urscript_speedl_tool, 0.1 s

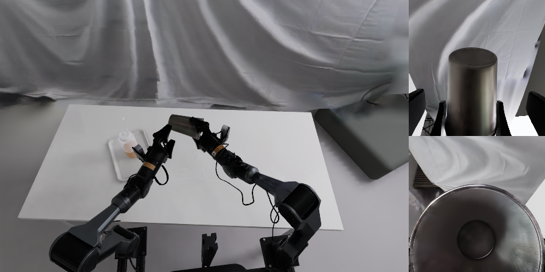R -31 734 513, -66 0 75, -1 100 -1, 83. L -120 729 471, 40 -2 91, -1 -100 -2, 99. Camera 1033, 1 84 54, 100 -1 0

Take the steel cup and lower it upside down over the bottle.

speedl(in_tool([0.000, 0.000, 0.000, 0.00, 0.00, 0.00]), a=5) # right
rq_move(145) # right
speedl(in_tool([-0.001, 0.008, 0.089, 0.00, 0.00, 0.00]), a=5) # left
rq_move(0) # left
